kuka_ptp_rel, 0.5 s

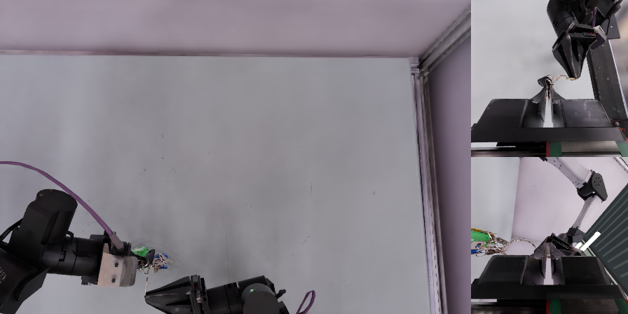R joints 27 100 30 78 -77 -105, 238 -5 201, -25 97 3, -39 -13 91, 7. L joints -27 101 89 -52 51 55, 302 26 202, -9 -83 -55, -100 9 3, 7. Camera 322 -140 1016, 20 0 -98, 2 -100 0

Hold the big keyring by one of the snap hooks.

R: PTP_REL {A1 -0.07, A2 0.82, A3 -0.20, A4 2.66, A5 0.04, A6 1.91}
R: GRIP(0.0)
L: PTP_REL {A1 0.01, A2 -0.13, A3 -0.31, A4 0.16, A5 0.01, A6 0.02}
L: GRIP(0.0)
